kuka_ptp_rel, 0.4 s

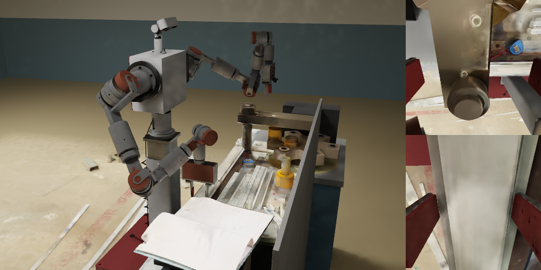R joints 131 -65 -127 -109 50 123 -40, 313 -285 54, 0 0 -100, 100 0 0, 59. L joints -149 -70 122 -112 -70 139 -67, 463 392 373, 3 -2 -100, 0 -100 2, 84. Camera 860 -1740 902, -32 88 -34, 94 34 0

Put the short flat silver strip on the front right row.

R: PTP_REL {A1 2.82, A2 0.52, A3 4.42, A4 -2.57, A5 4.48, A6 6.93, A7 1.24}
R: GRIP(83.6)
